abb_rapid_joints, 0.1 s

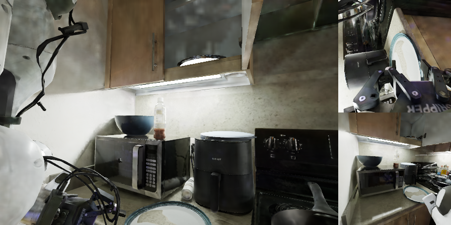R joints 15 3 32 -165 -79 108 79, 331 37 82, 60 -71 -37, -24 28 -93, 58. Camera -30 -286 359, 90 43 7, 43 -90 1
MoveAbsJ [14.6,3.2,32.4,-164.8,-78.8,107.8,78.5], vmax, fine, tool0;
g_MoveTo 57.6;

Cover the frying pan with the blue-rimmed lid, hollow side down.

MoveAbsJ [14.6,5.9,32.1,-163.7,-79.9,106.1,79.9], vmax, fine, tool0;
g_MoveTo 58.0;
